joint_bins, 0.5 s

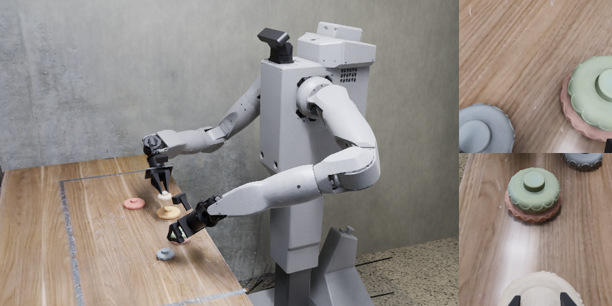R joints -32 -32 37 96 -10 -31 66, 570 0 121, 1 81 -58, 100 -1 0, 21. L joints 66 70 -89 -99 59 16 28, 594 251 82, 38 -67 -64, -87 -50 1, 83. Torso joints -275. Base. Camera 1016 1689 903, -36 -87 -34, -92 39 0

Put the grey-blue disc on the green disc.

128 128 128 128 128 128 128 45 120 129 132 156 125 95 152 237 128 128 128 128
